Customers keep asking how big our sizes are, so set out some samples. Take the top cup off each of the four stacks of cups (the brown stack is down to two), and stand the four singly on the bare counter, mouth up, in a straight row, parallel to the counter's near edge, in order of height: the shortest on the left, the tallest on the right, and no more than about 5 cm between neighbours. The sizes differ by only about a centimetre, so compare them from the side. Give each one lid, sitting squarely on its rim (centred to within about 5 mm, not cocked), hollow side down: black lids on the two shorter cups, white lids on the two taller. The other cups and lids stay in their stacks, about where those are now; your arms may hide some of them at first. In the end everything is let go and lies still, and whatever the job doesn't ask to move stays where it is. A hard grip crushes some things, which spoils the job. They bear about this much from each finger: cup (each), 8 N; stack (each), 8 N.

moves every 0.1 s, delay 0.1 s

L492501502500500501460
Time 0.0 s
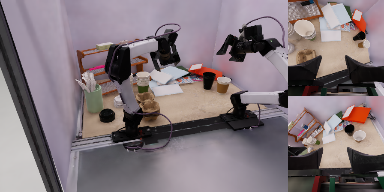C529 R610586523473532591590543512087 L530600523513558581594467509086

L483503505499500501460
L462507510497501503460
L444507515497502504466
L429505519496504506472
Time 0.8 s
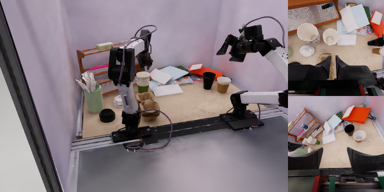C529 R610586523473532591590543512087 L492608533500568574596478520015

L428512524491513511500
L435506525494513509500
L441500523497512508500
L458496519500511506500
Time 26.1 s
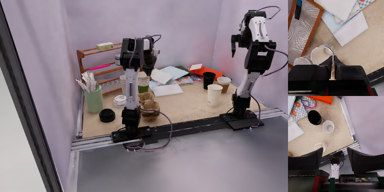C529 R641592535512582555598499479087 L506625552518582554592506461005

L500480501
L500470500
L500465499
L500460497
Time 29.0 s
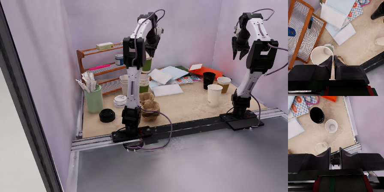C529 R633598540507585552599499488016 L516593549523581554589505454005

R467534544499493498500 L563528462498510501500
R465535547499492497500 L561527464501510500500
R464536548500491497500 L561519469505510498500
R463535549500491497500 L562516473507510496500
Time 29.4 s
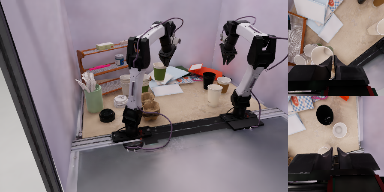C529 R622611551502589546600497501015 L537606534528586543580504440005

R464534547501491497500 L563518474507511496500
R464533545501491497500 L563522473506511496500
R469528539501493497500 L564523474506511496500
R473524535502494498500 L565526474505511497500
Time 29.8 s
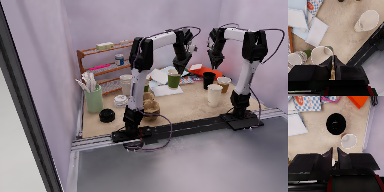C529 R610624563499591542599495512015 L558613522536584540569505428005

R480514529503496498500 L566532476504510498500
R484504525505498499500 L567540477502509499500
R490495519506499499500 L559541480501507500500
R494490514506500500500 L552535483502505499500
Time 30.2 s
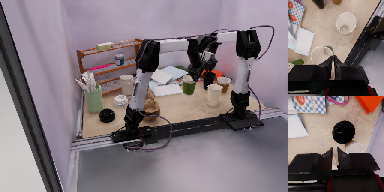C529 R605631569499592540598494516015 L578622510542584535558505419005

R497489510505500500500 L539522491503502498500
R498490508505500499500 L532511498504500497500
R498490508504500499500 L521502504504499496500
R498490508504500499500 L513498508503498496500
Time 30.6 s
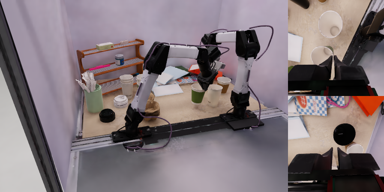C529 R605630570499591541598494516015 L588629505543584533555505416005

R498491507504500500500 L506499508503498497500
R499496503 L504500508502498498500
L504500508502498498500
L503500507
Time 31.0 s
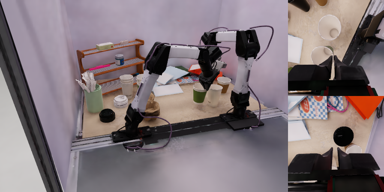C529 R604628572499589545598493516015 L588629506544583534555505417005

L503500507
L502501505
L501502503
R501501498 L500502501
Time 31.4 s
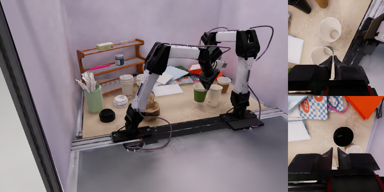C529 R604628572499589545598493516015 L589629507545582536556505417005

R501501498
R501501498
R501501498
R501501498
R501501498
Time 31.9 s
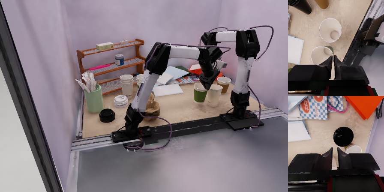C529 R604628572499589545598493516015 L590629507545582536556506417005

hold
hold
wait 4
R499501504 L499503499
R498505508 L499506499
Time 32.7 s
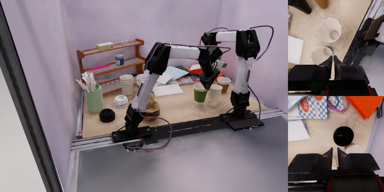C529 R604628571499589545598493516015 L590629507545582536556506417005

R496510516 L499512499501500501500
R494516522 L499517499
R493521524 L499518499502500500500
R493521525 L501515500
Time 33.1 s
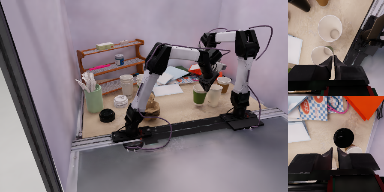C529 R604632574499590544598493516015 L589633507543583536556506418005

R494514520 L502510501502500498500
R495508517 L503504502502500497500
R496506513 L504501502502501497500
R497509510 L503502500
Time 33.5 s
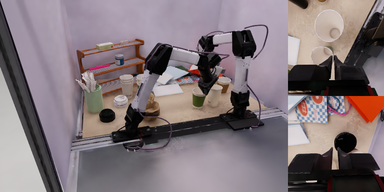C529 R603635577499589545598493516015 L589637507544582536556507418005

R497509508
R498510505
R499511503 L500498500
R499511503497500499500 L500497499
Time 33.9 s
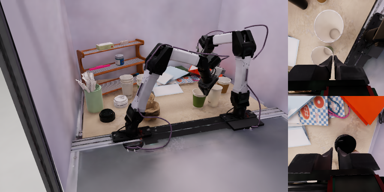C529 R602634579498588547598493516015 L589638507544582537556506418005

R500512502497500499500 L499497499
R500512502497500499500 L499497499
R500510502 L499497499
R499506502 L498497499
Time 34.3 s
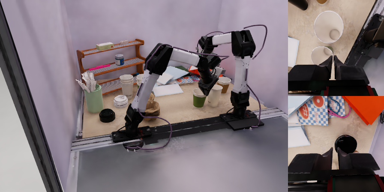C529 R602637579499589545598493516015 L590638507545581537557506418005

L498497499
R500498501 L498497499
R500497501 L498497499
R500498501 L498497499
R499498501 L498497499
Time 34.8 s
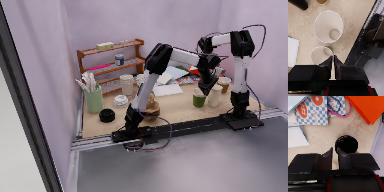C529 R602638579499590544598493516015 L589638507545581537556506418005

R500498501 L499497499
R500498501 L499498499
R500498501 L500498500
R499498501
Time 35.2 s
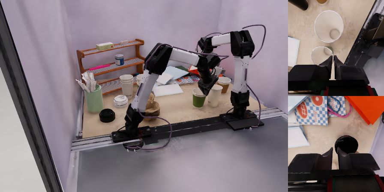C529 R602638579499590544598493516015 L589638507545581537556507417005

R499498501
R500498501
R500498501 L501499501
R500498501 L502499501
R500498501 L502499501
R500498501 L502499501
R500498501 L502499501
R499498501 L502499501
hold
R500500500 L502499500
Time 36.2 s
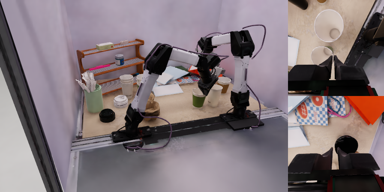C529 R602638579499590544598493516015 L589638507545582537556507417005

L502499500
R500502500
R500502499
R500502499
R500502499
R501502499
R501502499
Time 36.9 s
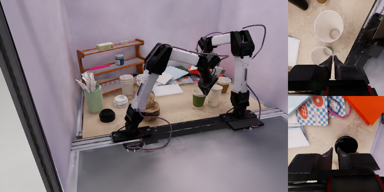C529 R602637580499589545598493516015 L589637507545581537556507417005

R501502499
R500503498
R500503498
R501503498
R501503498
R501503498
R500503497
R500502498
R501501498
hold
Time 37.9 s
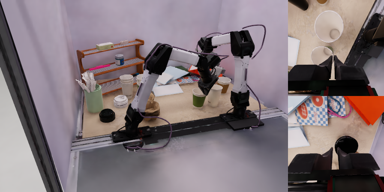C529 R602638579499589545598493516015 L589637507545581537556507417005

hold
R500500499
R500501500
hold
R500501500
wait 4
R499500501500500500491 L500500500500500500540
R500500501500500500491 L500500500500500500540
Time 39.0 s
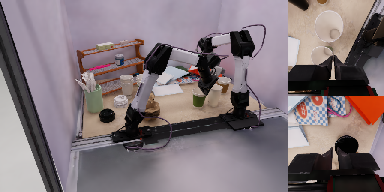C529 R602638579499590544598493516011 L589637507545581537556507417015

R500500501500500500495 L500500501500500500540
L500500500500500500540
L500500500500500500538
L500501500500500500523
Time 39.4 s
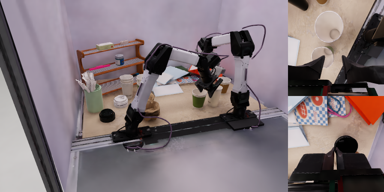C529 R602638579499590544598493516004 L589637507545581537556507417082

hold
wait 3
R499498500 L499497500
R499495500 L499492500
R500488500 L499481500
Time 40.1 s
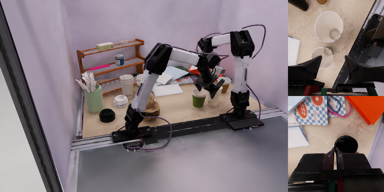C529 R602638579499590544598493516004 L589637507546581537556507417085

R500481501 L498471499
R500468501 L496472498
R500460500 L492477496498500504500
R501455498 L489491495498500505500
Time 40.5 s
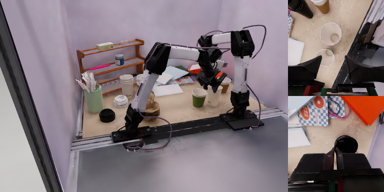C529 R602631581498589546598493516004 L592626509549578539556506418085

R502455495 L489500494497500506500
R503461492496500499500 L489506494497500506500
R503470490495500498500 L491506495498500505500
R504486489494500498500 L493504496498500504500
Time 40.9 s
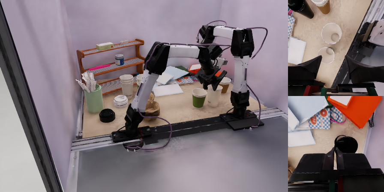C529 R601616582497587549598494516004 L591625508547579538556506418085

R503497489494500498500 L494504497499500503500
R503503491494500498500 L495503498499500503500
R502502494496500499500 L496502499
R502501497 L497502499
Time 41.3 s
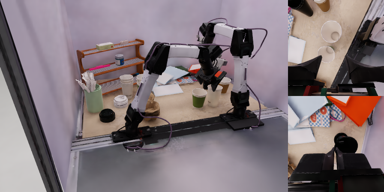C529 R602616580499589546598493516004 L589626507545581537556507417085

R501499498 L499501500
R500498499
hold
hold
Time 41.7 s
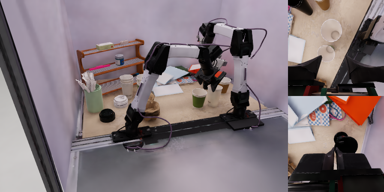C529 R602615580499589545598493517004 L589626507545581537556507417085

hold
hold
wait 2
R498493499500499500500 L492501501500498500500
R497485497500497500500 L483502501500497499500
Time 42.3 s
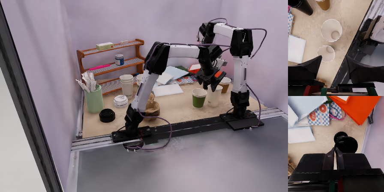C529 R602615579499590544598493517004 L589626507545581537556507417085

R484481483500493500500 L461505502500493499500
R472481469500489500500 L442504504501489497500
R457492449499484500500 L426496508502483494500
R446496436500480500500 L420491514504478491500
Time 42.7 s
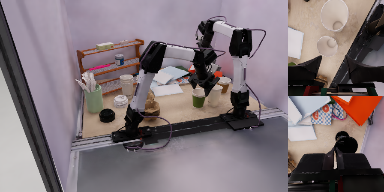C529 R595612575496590543597493525004 L573632505538584538560508421085

R446503429501478501500 L418494514505475490500
R448507432502478501500 L418501512505474491500
R450513438503478502500 L417506511504473492500
R449516441503478502500 L416508511504472492500
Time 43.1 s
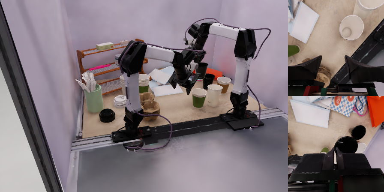C529 R576614552484591538585493552004 L545632507532581549578507437085

R448517442503477502500 L415508510504471492500
R447516442503476503500 L415509509505471493500
R448515442504476504500 L415510507504471494500
R449516442504476504500 L415511507504472495500
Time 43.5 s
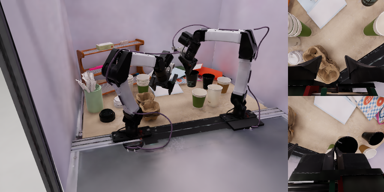C529 R559621532474592531566493575004 L517633510520577561593504464085

R449516442503476504500 L415513505504474496500
R448516443503476504500 L417515504503477496500
R446521444502477503500 L419516503503481496500
R446527444502478501500 L421515503503484497500
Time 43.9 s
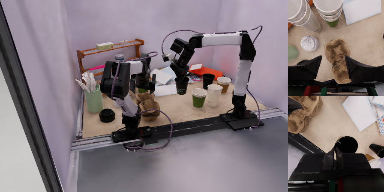C529 R542625512464590523543494590004 L487636512499574567600502499085

R449524450502481501500 L431514504503490497500
R452516456502484503500 L441512505504495498500
R459505470502490505500 L460509507504500498500
R467500479502493506500 L473510507503503498500
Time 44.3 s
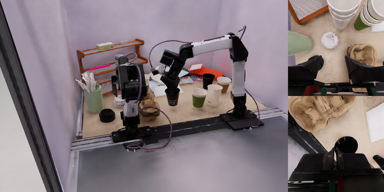C529 R529634497463592516524493597004 L463639512487573567598501519085

R480498489502497505500 L490509506502506498500
R488497495501499504500 L499507506502507498500
R493496498501500503500 L503506504502506498500
R494496499501500503500 L504507503501504498500
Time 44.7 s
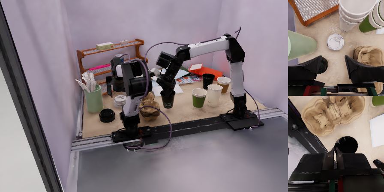C529 R525634494461591515522494597004 L460639513489572568599500516085

R494497499501500503500 L503507502501503498500
R495498499501500503500 L503507502500502498500
R495498499 L503507501
R497498499 L502505501
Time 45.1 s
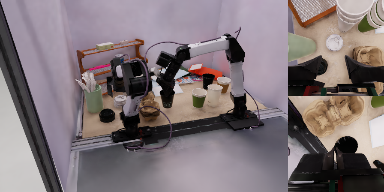C529 R524634494459590515522494597004 L460641513491572568599499514085

L501502500
hold
hold
hold
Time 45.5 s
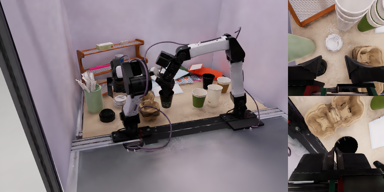C529 R523633494458590515522494597004 L461641513492572569599498514085

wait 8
R502503500 L499502506
R502505501499500501500 L498504511
R502510501498500503500 L496508523
R501511501497500505500 L493508533
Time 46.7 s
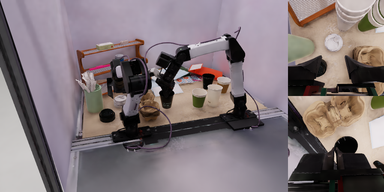C529 R525636494459590515522493597004 L460644514493574567599498514085

R498509502497500506500 L493507539503500501500
R495505501497499507500 L492501542506499502500
R493502501497499507500 L492496535508498503500
R494502501497500505500 L493495527508498503500
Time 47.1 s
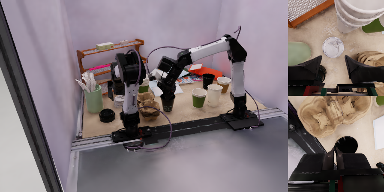C529 R526640493457589514521494598004 L460651522494577564599498512085

R495501502497500504500 L495495519507498502500
R495501502498500504500 L497498514506498501500
R497501502498500503500 L498502510504498501500
R498500502498500502500 L499506507
